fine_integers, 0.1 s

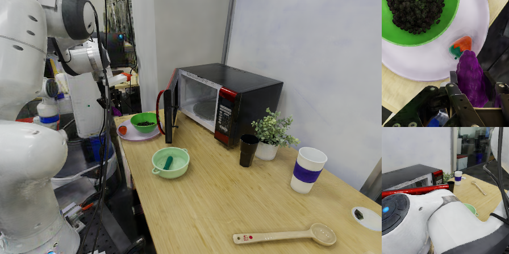R 418 491 126, 7 -17 -98, -96 -29 -2, 38. Camera 56 -472 596, 59 63 -50, 74 -68 1
41825,49137,12625,24308,-18166,2502,3750

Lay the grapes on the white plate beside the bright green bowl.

44665,53568,10745,25218,-16033,1013,0
